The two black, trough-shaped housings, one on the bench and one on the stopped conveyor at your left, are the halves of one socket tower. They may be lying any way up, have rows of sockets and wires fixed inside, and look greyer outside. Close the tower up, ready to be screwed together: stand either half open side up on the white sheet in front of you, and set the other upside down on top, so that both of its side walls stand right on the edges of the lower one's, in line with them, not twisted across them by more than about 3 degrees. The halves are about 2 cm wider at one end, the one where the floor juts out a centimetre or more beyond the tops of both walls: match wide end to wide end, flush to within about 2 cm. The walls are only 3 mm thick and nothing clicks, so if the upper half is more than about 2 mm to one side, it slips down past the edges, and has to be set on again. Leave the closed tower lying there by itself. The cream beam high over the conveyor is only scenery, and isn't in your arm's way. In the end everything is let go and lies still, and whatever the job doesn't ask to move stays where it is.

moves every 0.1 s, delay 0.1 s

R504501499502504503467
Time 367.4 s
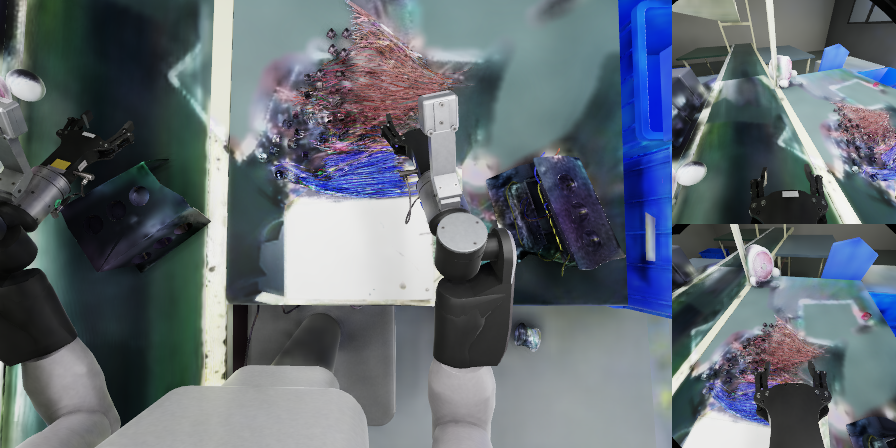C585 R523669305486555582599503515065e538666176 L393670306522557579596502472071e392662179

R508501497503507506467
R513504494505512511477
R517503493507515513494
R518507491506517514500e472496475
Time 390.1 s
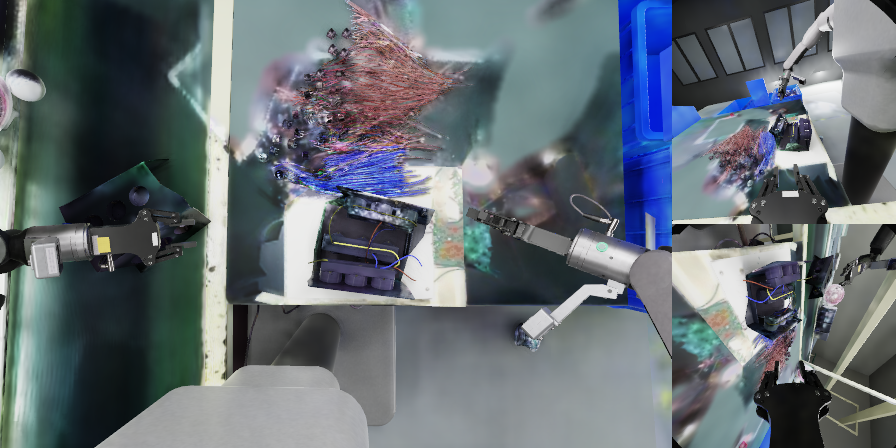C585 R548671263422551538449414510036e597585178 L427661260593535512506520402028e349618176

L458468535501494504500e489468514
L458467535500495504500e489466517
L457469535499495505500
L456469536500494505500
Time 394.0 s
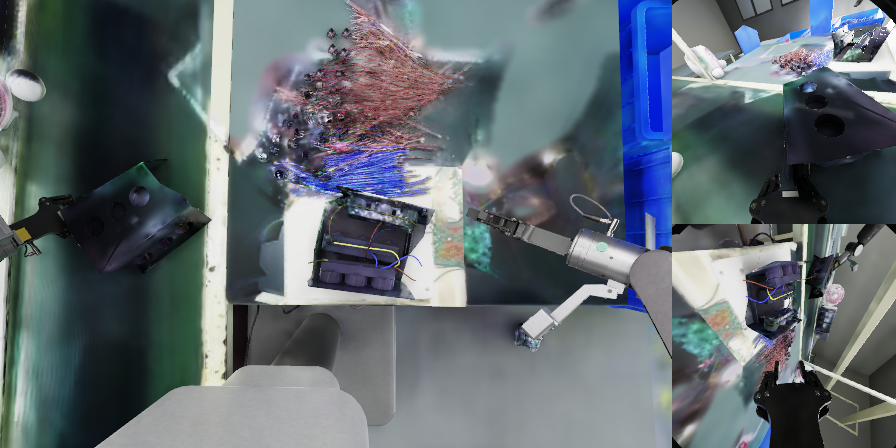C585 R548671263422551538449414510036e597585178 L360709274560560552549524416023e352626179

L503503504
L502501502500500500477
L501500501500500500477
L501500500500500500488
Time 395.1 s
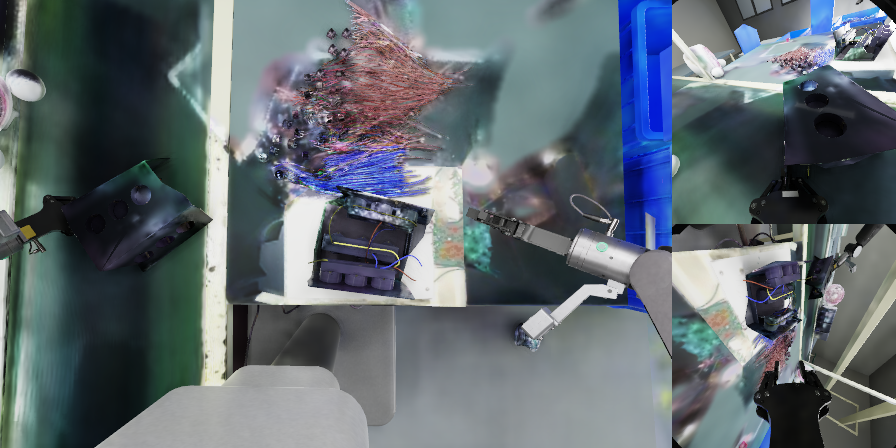C585 R548671263422551538449414510036e597585178 L361709274560560552549524416003e351625179

L500475501
L499468502
L499469501
L499474499
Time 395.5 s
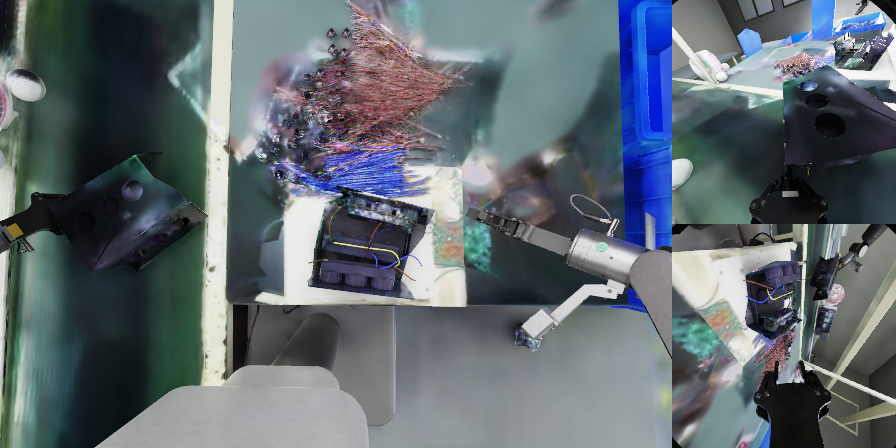C585 R548671263422551538449414510036e597585178 L361698275560560553550524416003e348618177

L499482499
L499488500
L499494500e500499497
L499496501e501502497
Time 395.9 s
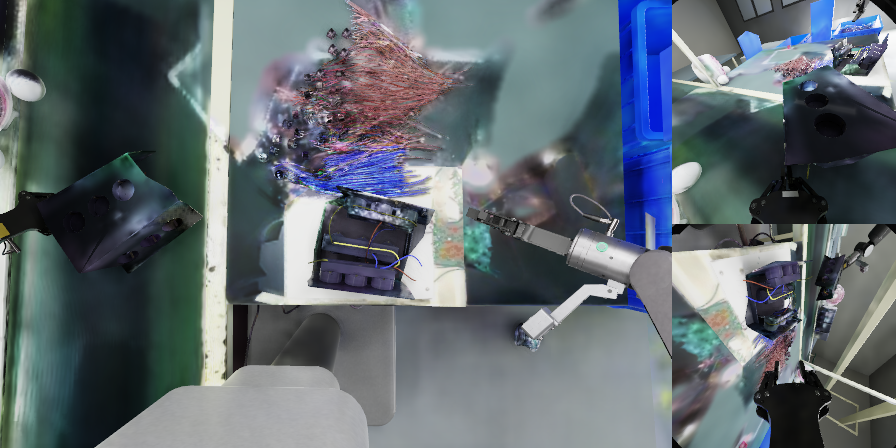C585 R548671263422551538449414510036e597585178 L361694274560561552549524416003e347612176

L500497501
L500498501
L500498501
L500498502
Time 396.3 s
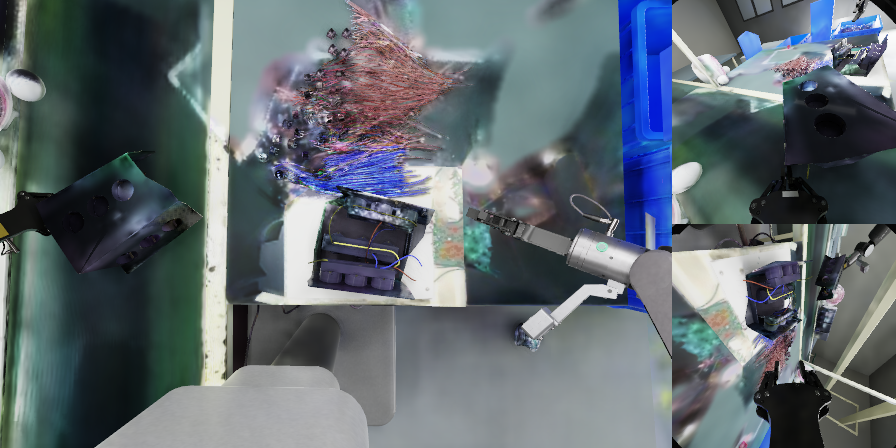C585 R548671263422551538449414510036e597585178 L361694274560561552549524416003e347612176

L500498502
hold
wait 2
L511496500500501498498
L523492499499502496498
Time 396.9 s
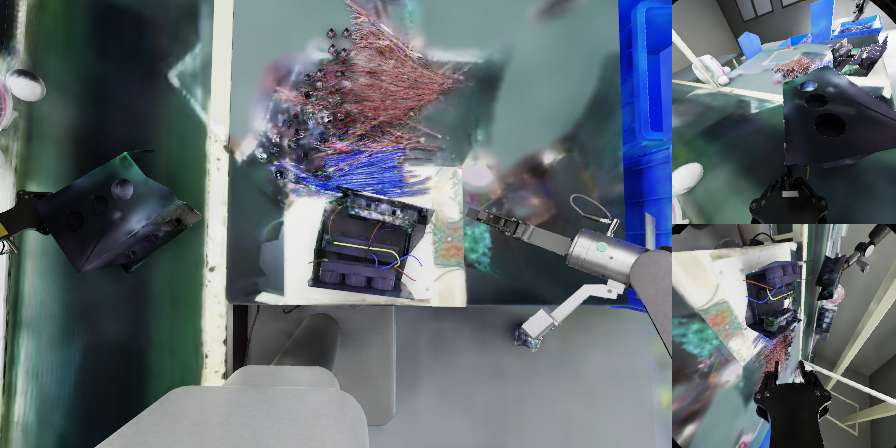C585 R548671263422551538449414510036e597585178 L362693275561560552549523416003e347612176

L541487499497504493498
L551484499496505492498
L556482501497507492498
L555483501497507493498
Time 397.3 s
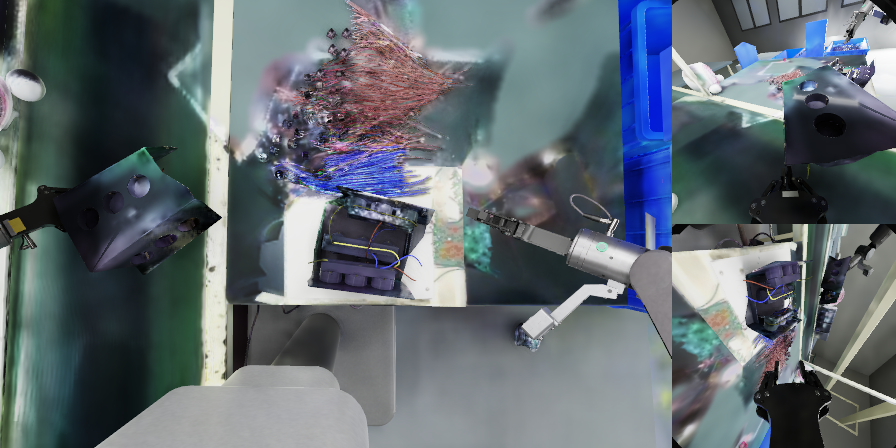C585 R548671263422551538449414510036e597585178 L380687275570555546546515413003e346611176

L556483503498508495498e501508505
L557483505499508495498e503514506
L557482507500508495498
L557482506500509496498
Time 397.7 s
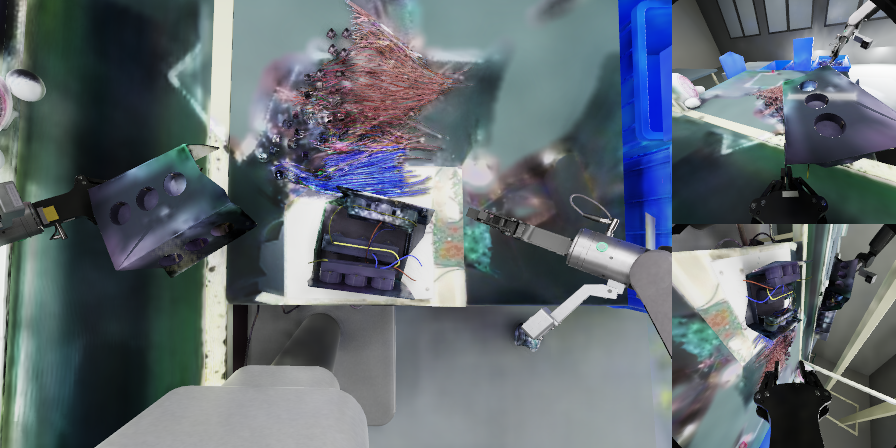C585 R548671263422551538449414510036e597585178 L404681278578551536537508407003e348616180

L557482505500509497498
L558481506501509497498
L558481505502510498498
L558480503502511498498
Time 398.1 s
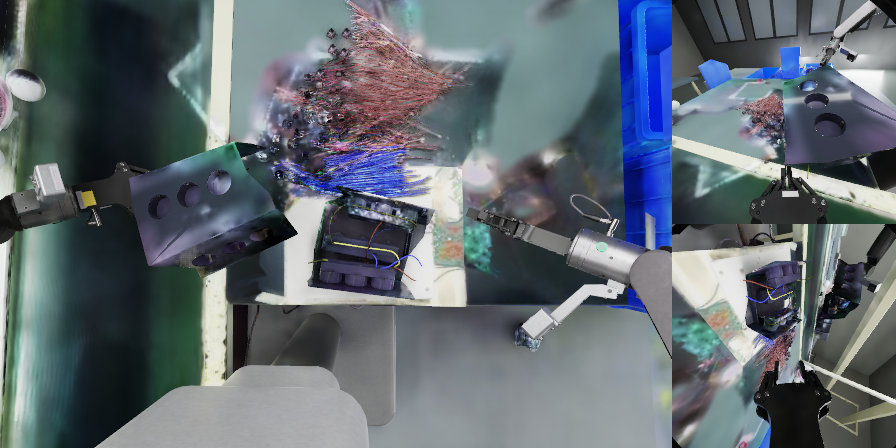C585 R548671263422551538449414510036e597585178 L423676280582550527527507404003e350624186

L558480502502511499498
L558481501503511500498
L558483499503511501498
L559485498503511501498
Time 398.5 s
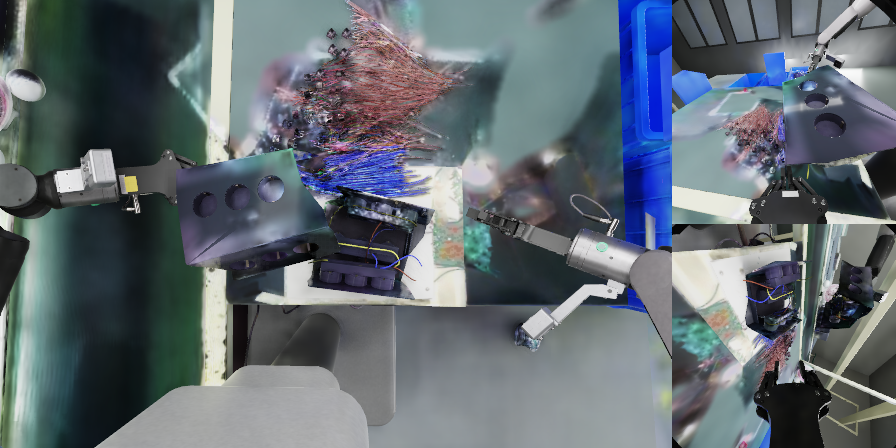C585 R548671263422551538449414510036e597585178 L445670281585551516512509401003e357633196

L559487497504512502498
L560489495505513503498
L559493494505513505498
L559496492505513506498
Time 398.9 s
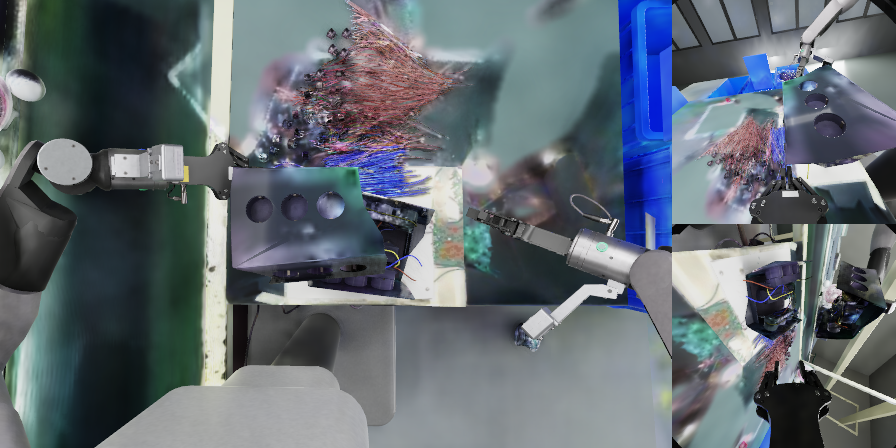C585 R548671263422551538449414510036e597585178 L470668280583556503493515401003e368641211

L553503492506512506498
L549509492506512506498
L533514494503508504498e518496524
L521514496502505502498e509494516
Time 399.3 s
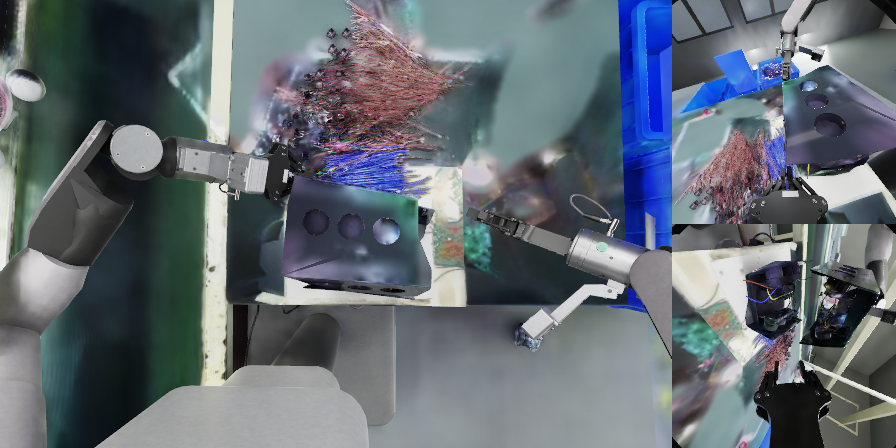C585 R548671263422551538449414510036e597585178 L486670278579561496479520404003e376642221

L509512499502502503498
L506509498
L505503499
L502502499
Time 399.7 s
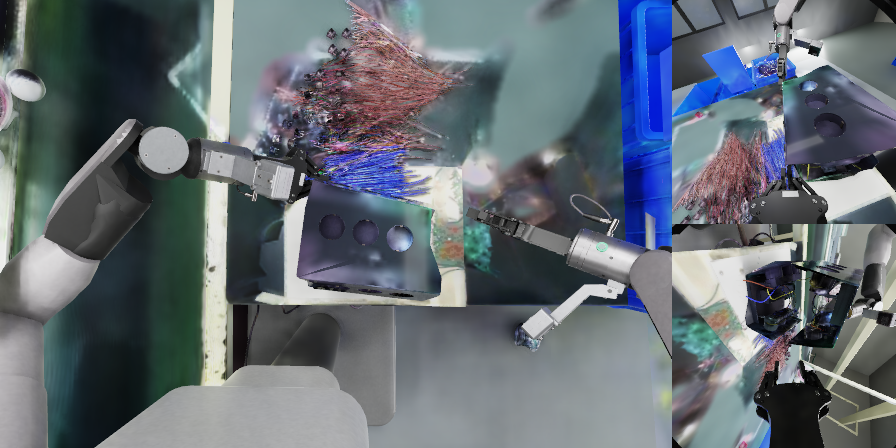C585 R548671263422551538449414510036e597585178 L488674277577564496477521405003e378641225

hold
hold
L502505498501501500498
L504509497501502501498
L503512497
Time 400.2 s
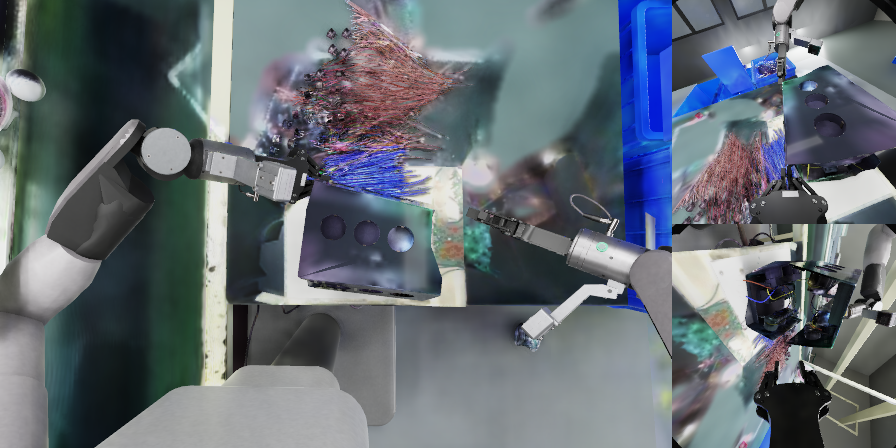C585 R548671263422551538449414510036e597585178 L489676277577564495476522405003e379642225

L502511498
L500509500
L500509499e497497502
L501508499e497496502
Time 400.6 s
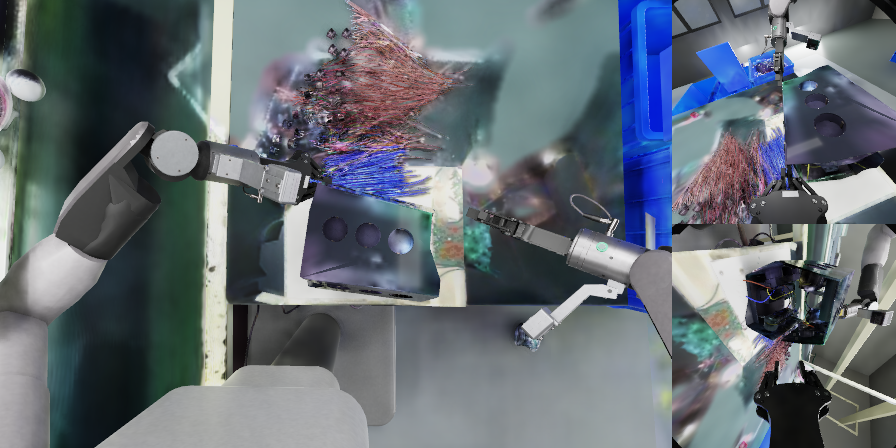C585 R548671263422551538449414510036e597585178 L490680277577564495476522405003e379642225

L499507499
L499506500
L500507500
L500505499
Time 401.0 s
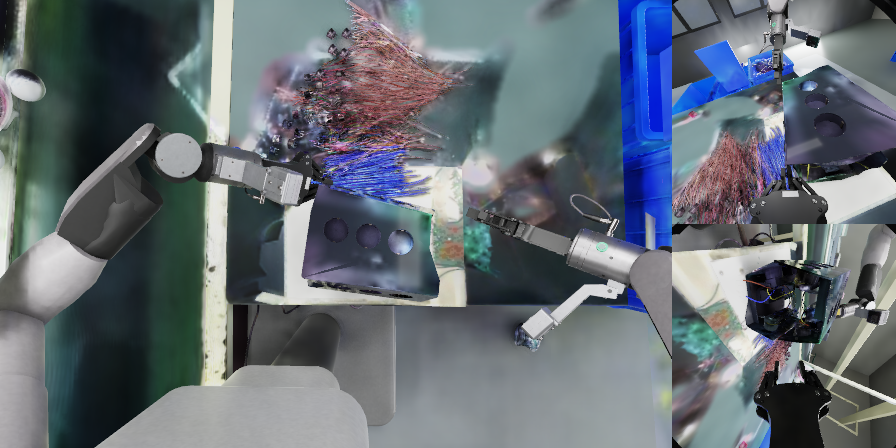C585 R548671263422551538449414510036e597585178 L489681277577564495476522406003e379642225

L500503499
L500503499
L500503499
L500502499
L500502499
L500502499
L500502499
L500502499
L500502499
L500502499
L500502499
hold
L500502499500500500520
L500502499500500500520
L500501499500500500516
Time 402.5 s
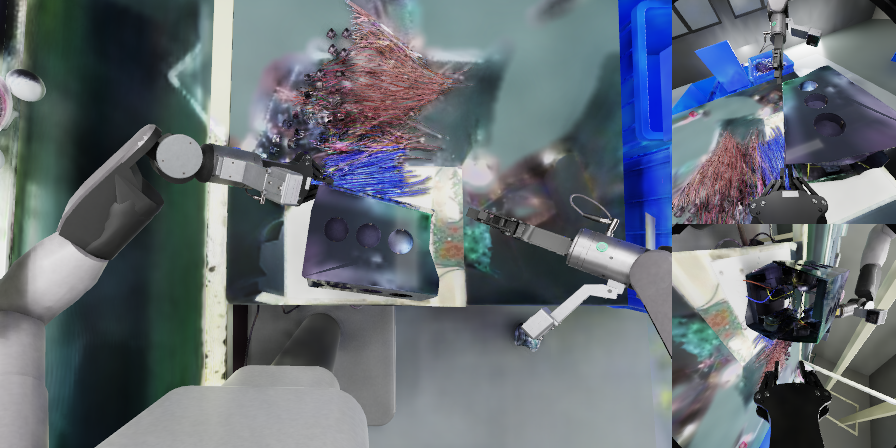C585 R548671263422551538449414510036e597585178 L489682277577564495476522405019e379642225

hold
hold
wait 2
L494496501
L489492501
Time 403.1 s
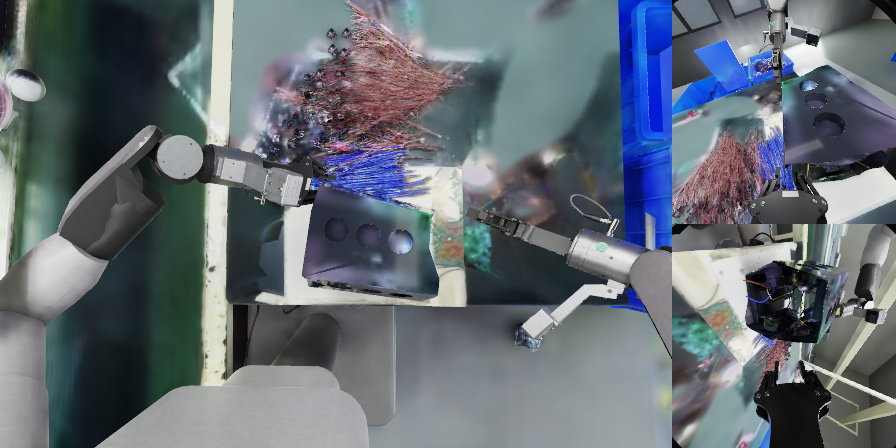C585 R548671263422551538449414510036e597585178 L489682277577564495476522406022e377641224

L481485503
L477480503
L473476505500500501540
L472475505500500500540
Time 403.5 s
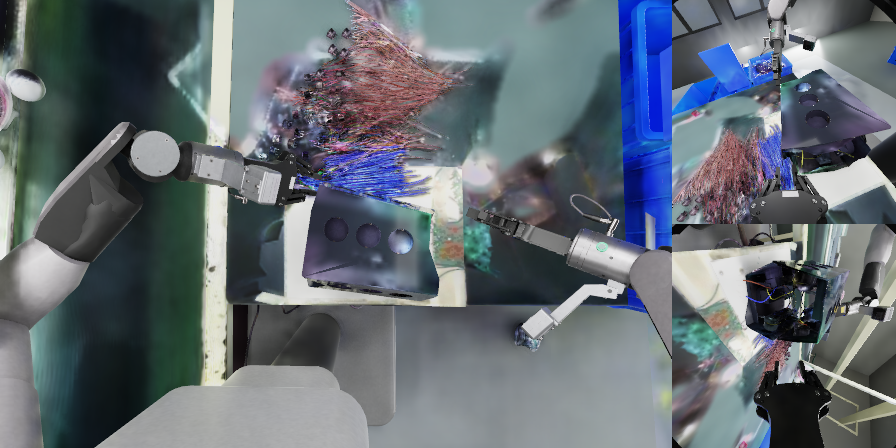C585 R548671263422551538449414510036e597585178 L481675276577564494475521405033e372638223

L474477507501499500537
L476480505501499500517e481480498
L483484503501500500507e484481500
L487490504
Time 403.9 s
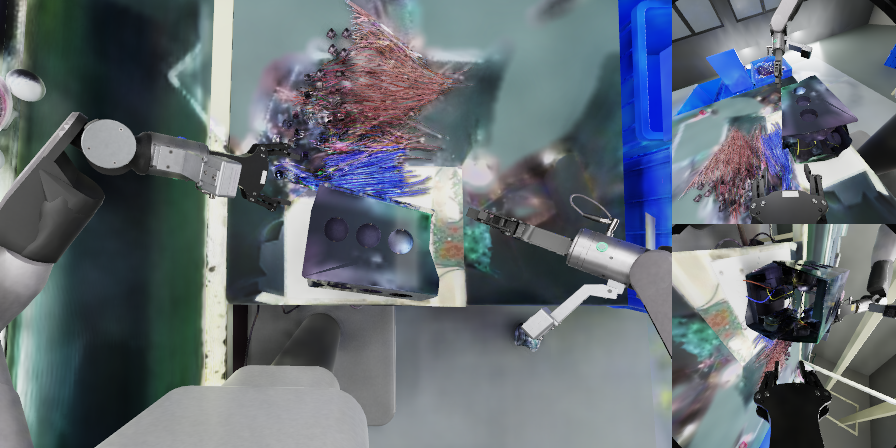C585 R548671263422551538449414510036e597585178 L471667278577564495476522405070e366632221

L494495501
L497498500
hold
hold
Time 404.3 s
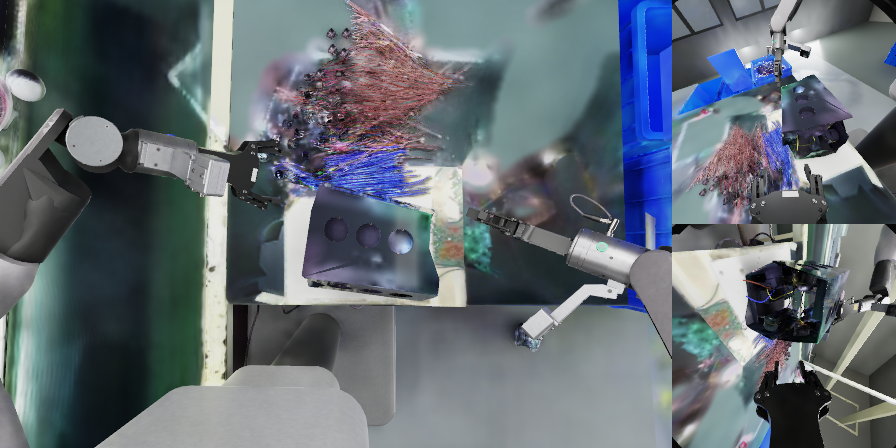C585 R548671263422551538449414510036e597585178 L470666278577564495476522406070e365630221

hold
hold
hold
hold
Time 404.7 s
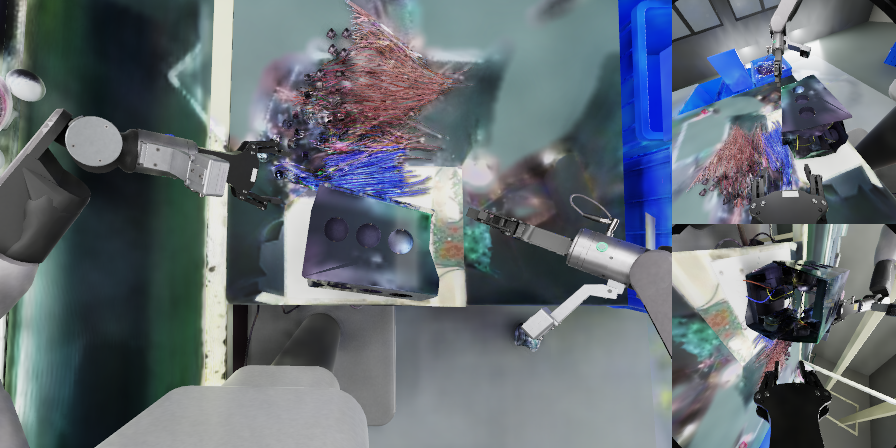C585 R548671263422551538449414510036e597585178 L470666278577564495476522406070e365630221

hold
hold
hold
hold
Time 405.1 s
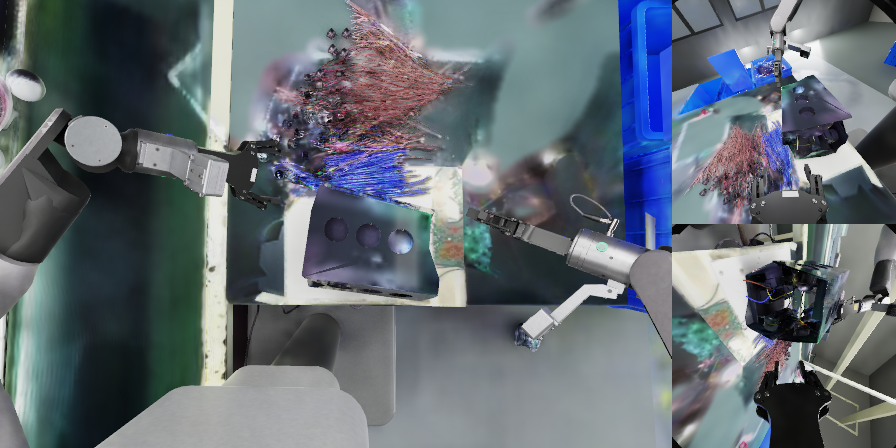C585 R548671263422551538449414510036e597585178 L470666278577564495475522406070e365630221

hold
hold
hold
hold
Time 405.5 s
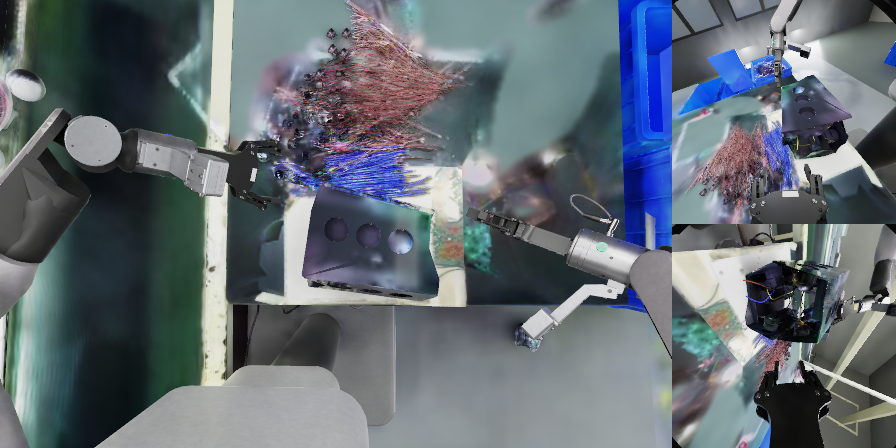C585 R548671263422551538449414510036e597585178 L470666278577564495475522406070e365630221

done
